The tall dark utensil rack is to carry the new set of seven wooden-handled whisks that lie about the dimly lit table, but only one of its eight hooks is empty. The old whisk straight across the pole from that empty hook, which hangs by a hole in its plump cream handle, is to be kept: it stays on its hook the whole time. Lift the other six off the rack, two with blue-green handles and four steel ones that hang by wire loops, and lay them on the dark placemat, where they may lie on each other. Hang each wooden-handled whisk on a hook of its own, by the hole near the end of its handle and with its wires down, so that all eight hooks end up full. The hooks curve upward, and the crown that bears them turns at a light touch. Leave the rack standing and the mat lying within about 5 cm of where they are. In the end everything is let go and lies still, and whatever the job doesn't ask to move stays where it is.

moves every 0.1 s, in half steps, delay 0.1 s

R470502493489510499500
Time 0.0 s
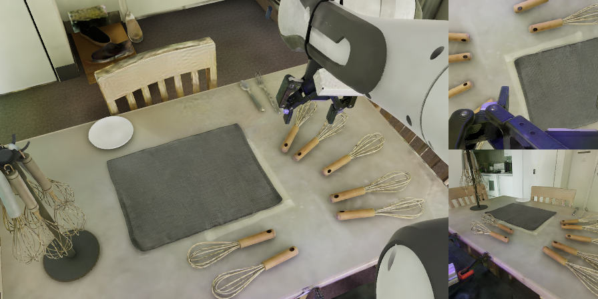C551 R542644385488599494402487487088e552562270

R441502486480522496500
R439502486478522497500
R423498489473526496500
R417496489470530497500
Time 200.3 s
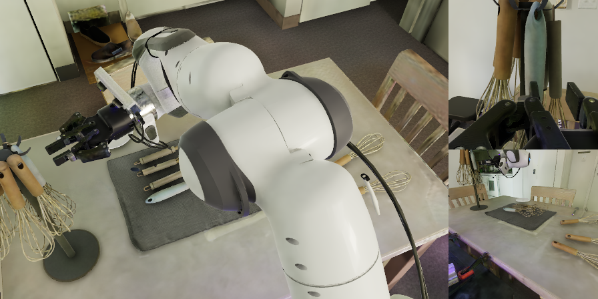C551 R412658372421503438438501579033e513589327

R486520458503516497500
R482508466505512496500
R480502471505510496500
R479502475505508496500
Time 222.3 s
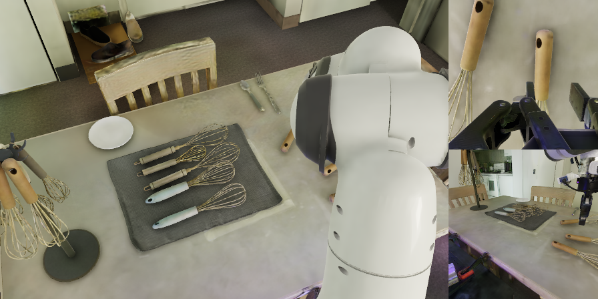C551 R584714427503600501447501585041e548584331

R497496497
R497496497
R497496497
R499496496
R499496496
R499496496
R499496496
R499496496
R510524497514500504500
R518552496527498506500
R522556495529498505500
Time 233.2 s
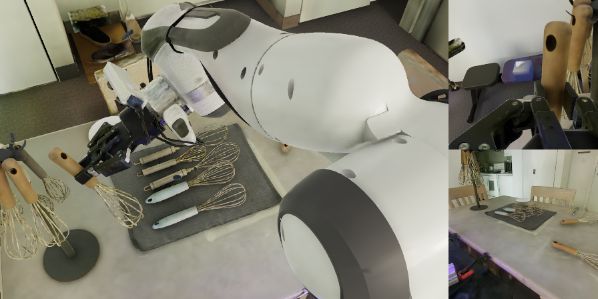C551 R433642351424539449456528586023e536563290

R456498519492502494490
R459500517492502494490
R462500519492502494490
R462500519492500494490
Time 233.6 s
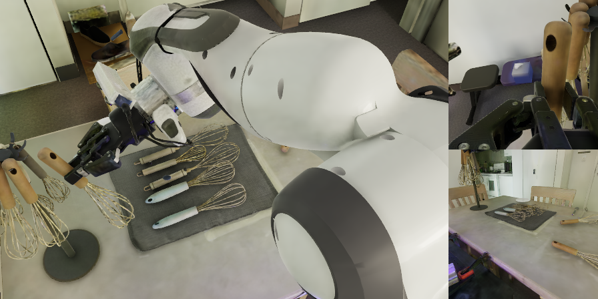C551 R429641351424539449457528586023e535564291

R461500517492500494490
R466500518492502494490
R472502518492502494490
R478502516492502494490
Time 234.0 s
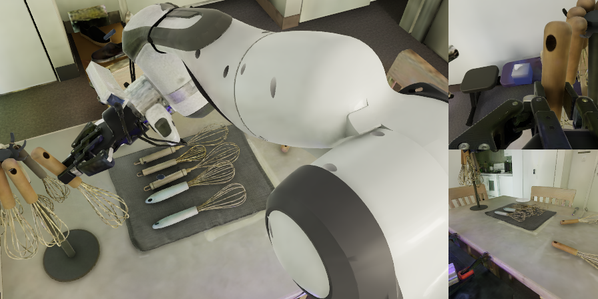C551 R427641352424539448456528586023e534564292

R482500516492502496490
R482500516492502496490
R482500516492502496490
R483500514494500496490
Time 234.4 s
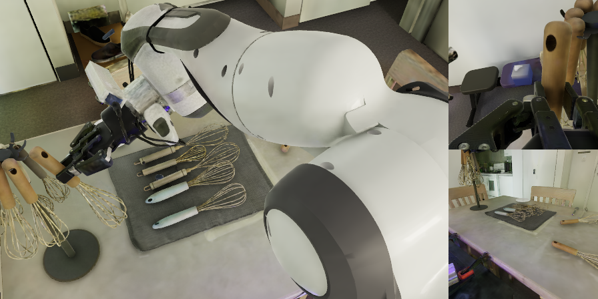C551 R426641352424539448457529585023e533564293

R489502510
R496502506
hold
R506500500
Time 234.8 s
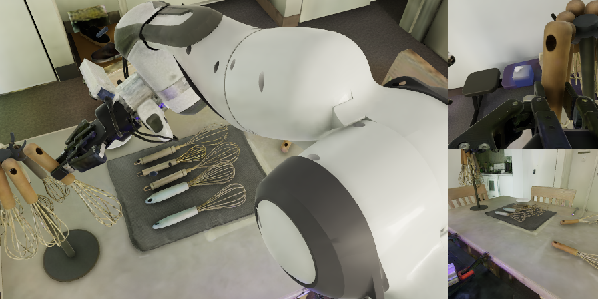C551 R424642354424539448458532585023e532565295

R508498498
R507498496
R506498494
R506498494
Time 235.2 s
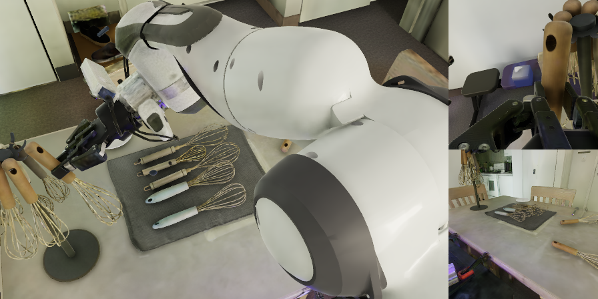C551 R424642354424539448458532585023e532565296

R506498494
R506498494
R504496494
R505496496
R505496496
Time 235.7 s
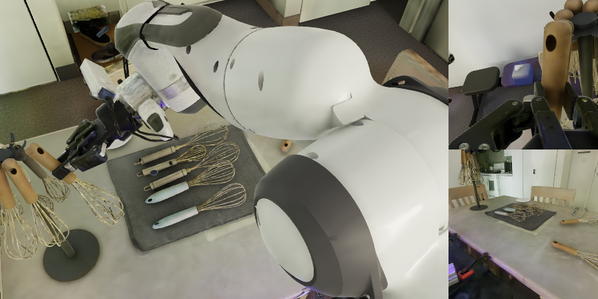C551 R424642354424540448458531585023e532565296

R503498497
R503500495
R503502495
R501502497
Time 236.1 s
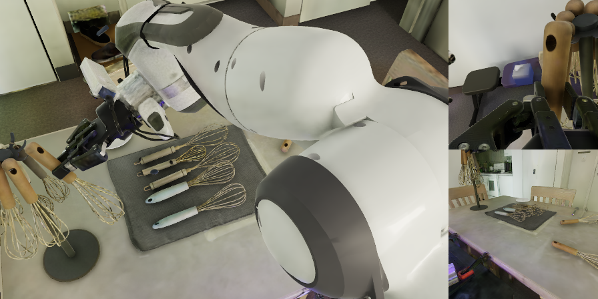C551 R424641354425539447457531585023e532565295

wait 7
R496502501
R492504502
R490506503
R488508502
R484508503
R482510504
R481512506
R477516507
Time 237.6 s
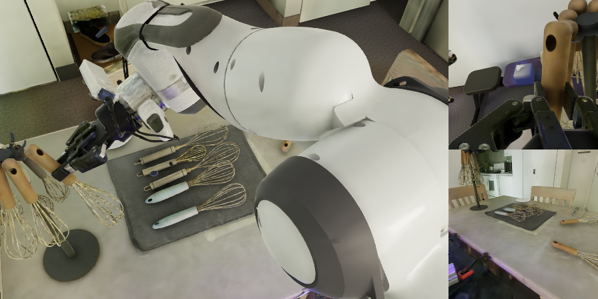C551 R424642353425539447457532584023e532565295

R474520511
R468522512
R465524514
R461522517
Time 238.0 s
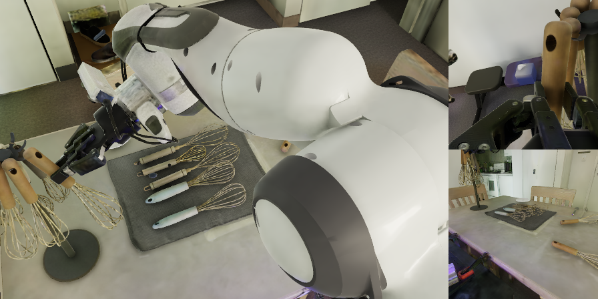C551 R423643352426539446456533584023e532565296

R463518521
R461516521
R457516524
R457514523
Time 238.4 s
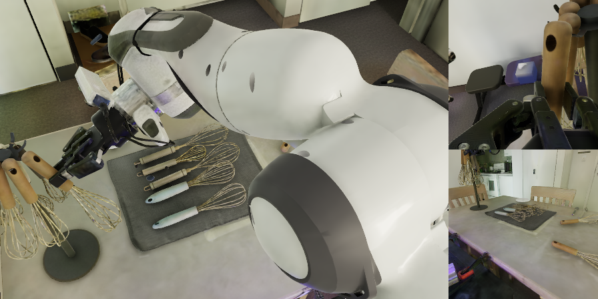C551 R422645352426540446456533584023e530566297

R457514523502504506490
R457514523502504508490
R461512523503504510490
R466510524504504511490
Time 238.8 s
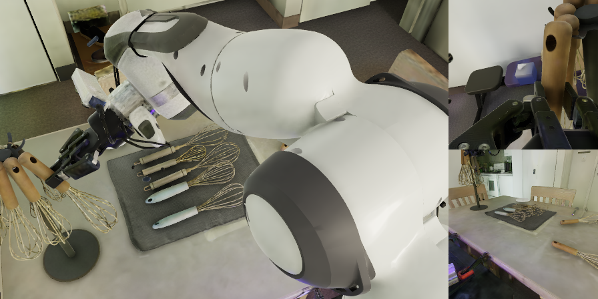C551 R420646352426539446456534584023e530566298

R468508523505502509490
R471508522505502509490
R471506522504502507490
R473506519504502507490
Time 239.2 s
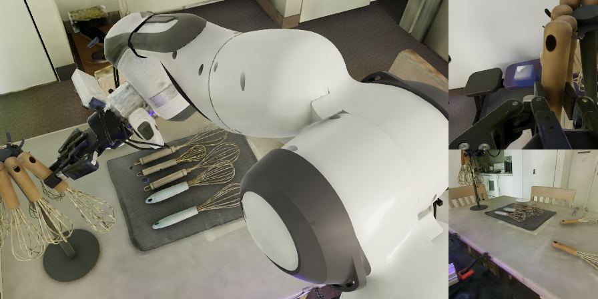C551 R419646353425538446456532584023e529567299

R476508518504502505490
R483506514
R490508509
R495508504
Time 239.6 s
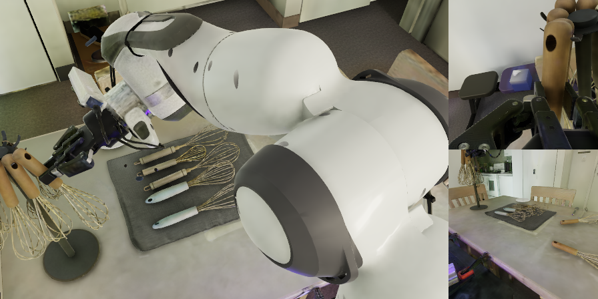C551 R416646355424536447455530584023e528568301

R501508502
R504504499
R506498498
R506494498
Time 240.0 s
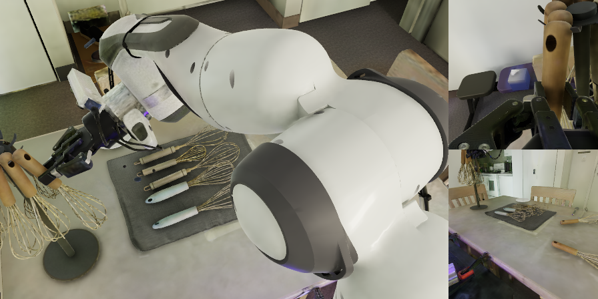C551 R415648355423537447456530585023e527568302

R505494496
R503494497
R503494495
R503494495
R503494495
R509492495499500496490
R513490494499500492490
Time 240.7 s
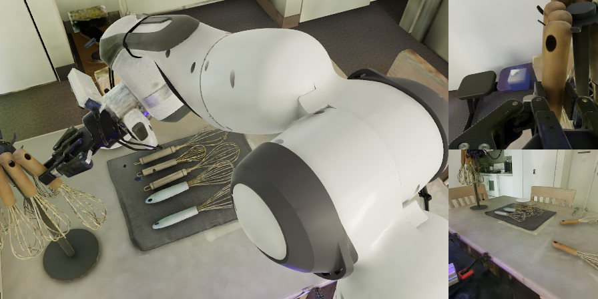C551 R415647355423537447456530585023e528568302

R525484494499500492490
R537480490498500492490
R542476488498500492490
R546476485496500495490
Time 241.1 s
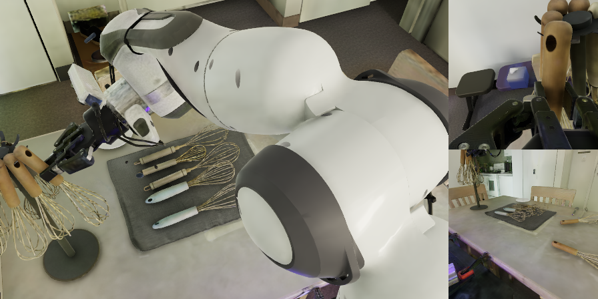C551 R418645356424539448457529585023e529567300

R549478482494500496490
R552480479494498496490
R556466467494498496490
R560450457494498496490
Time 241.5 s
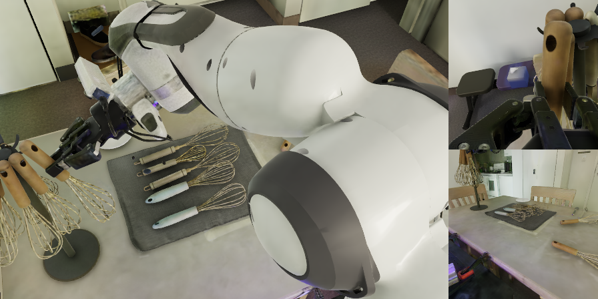C551 R422641355423539449457528586023e532565296

R548458459494498496490
R538472467494498494490
R527490474494498494490
R523502480494498494490
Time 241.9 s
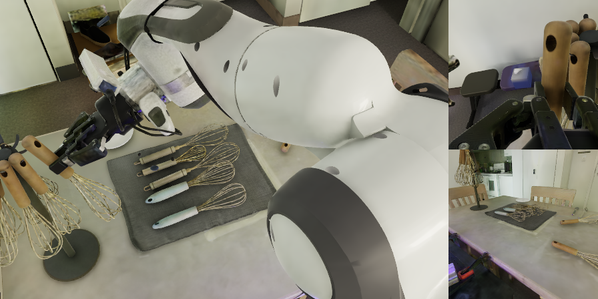C551 R426635352424539449457528586023e535564291

R520506485494498496490
R519506487494498496490
R515502489495500497490
R510498492
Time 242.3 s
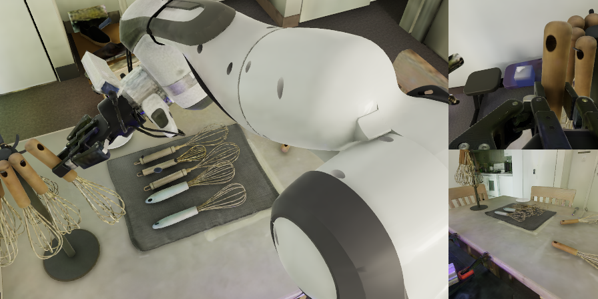C551 R428636351424539448457531585023e535563290

R504498494
R499498496
R497498497
hold
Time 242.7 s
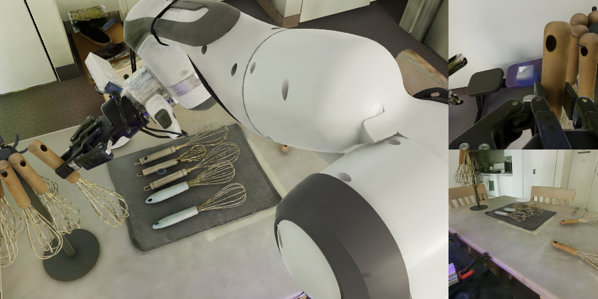C551 R428636350424539447457532585023e536563290

hold
R499502503
R499502504
R499502504
R499502503
R497502503
R497502503
R500508519500484500490
R502514537500468500490
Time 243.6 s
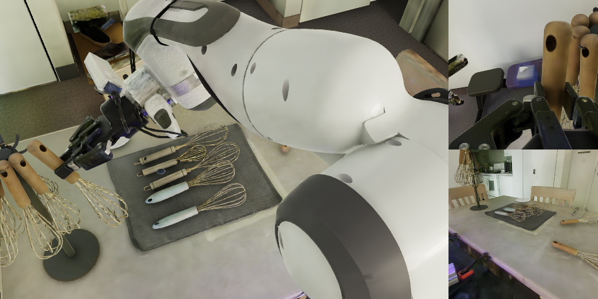C551 R429636350425539447457532584023e535564292

R499518555500454500490
R493522574501446502490
R488522565499458504490
R481522565499460504490
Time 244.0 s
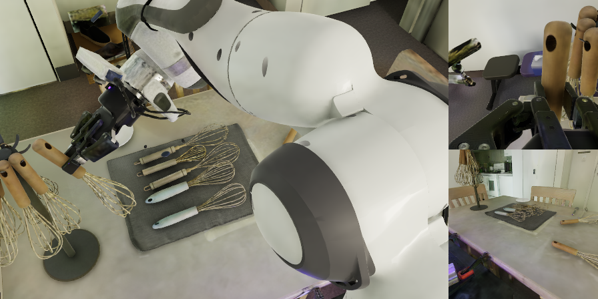C551 R430637355438541433442533575023e530568302

R481518557499462504490
R483510552500462506490
R485506543500470506490
R482506535500474506490
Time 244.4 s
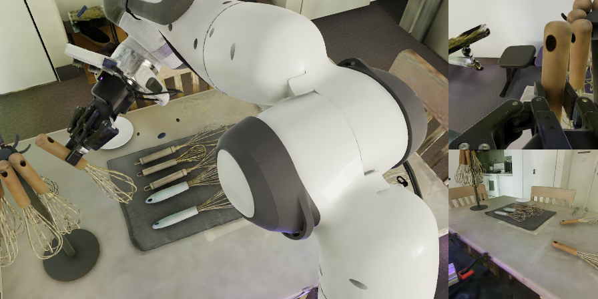C551 R428640360449541425432534565023e524575315

R482504529500476506490
R481502525500476506490
R480502523500476506490
R480502523500476506490
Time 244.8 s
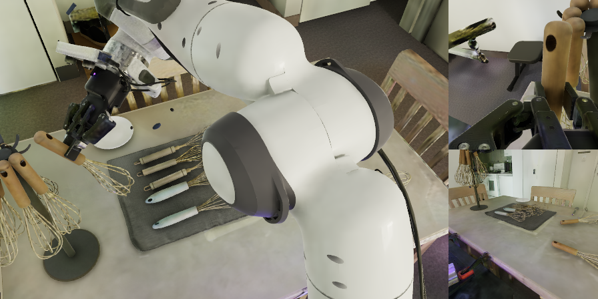C551 R426641363455541421426533559023e520581321

R481504525500476506490
R484502522500482506490
R490502520499486504490
R494498515499490504490
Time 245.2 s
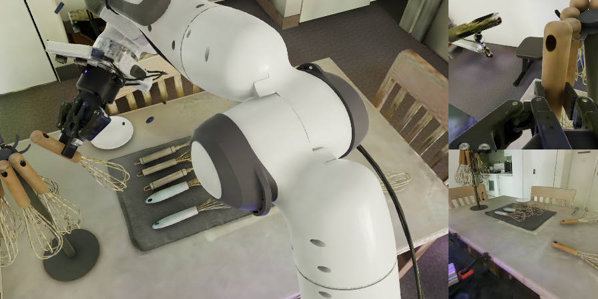C551 R424642364461541418422533553023e517586326

R497496511499494504490
R497494509499494504490
R498494507499496504490
R498496507
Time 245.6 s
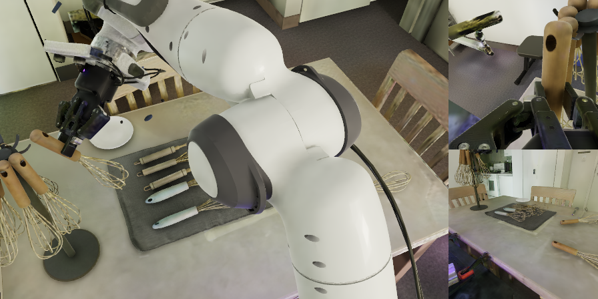C551 R424642365463541417421532552023e516588328

R500498506
R502500506
R503500503
hold
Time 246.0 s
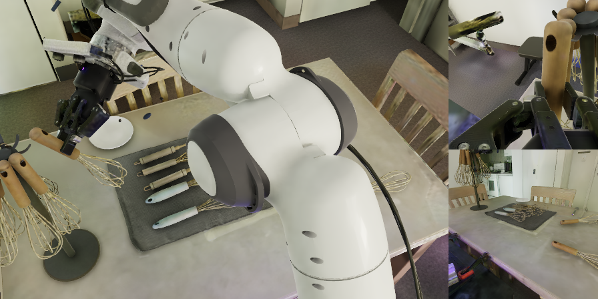C551 R424642366463540416420531551023e515590329

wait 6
R497502497
R492504494
R489506493
R487506494
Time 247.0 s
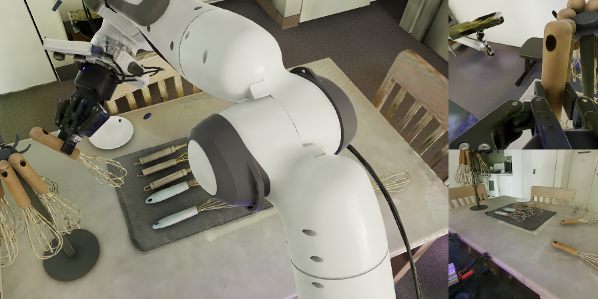C551 R423642366463540416420531550023e515590329

R487508494
R485510494
R484514495
R482516495
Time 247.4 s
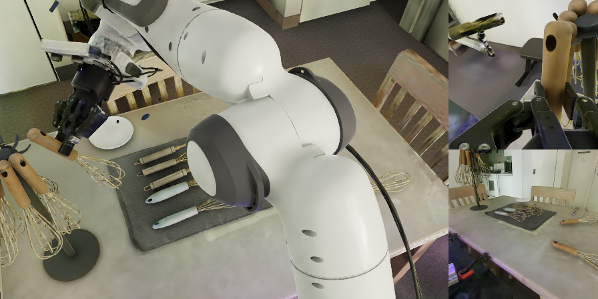C551 R423641365464540416419531550023e515590329

R480520496
R475524495
R472526497
R469526495
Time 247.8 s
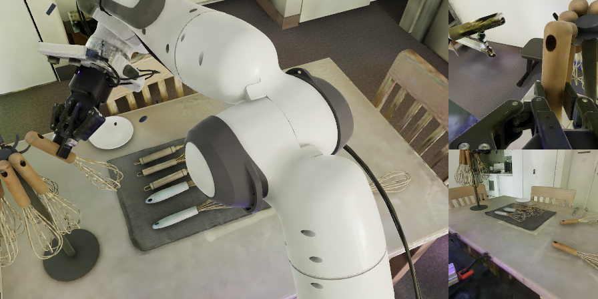C551 R421643364464540415419532549023e514590329

R474522498
R474520498
R474520498
R475520500
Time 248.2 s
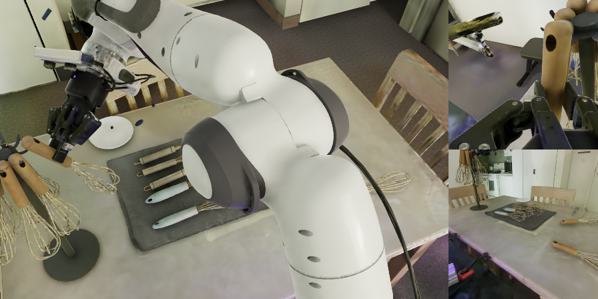C551 R419644363464540415419532549023e513591329

R474518498501504502490
R474518498
R477516499499504504490
R477514501498506507490
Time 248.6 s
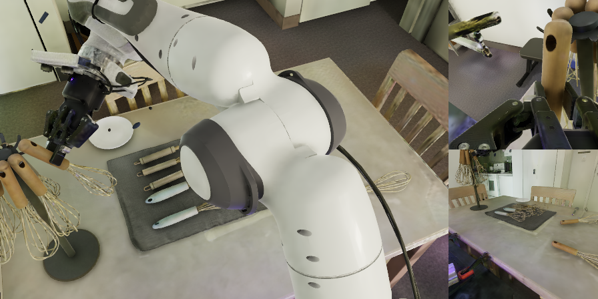C551 R418645362465539415418531548023e513592329

R480512504498506507490
R480508504499506504490
R482506504499506504490
R482504504499506504490
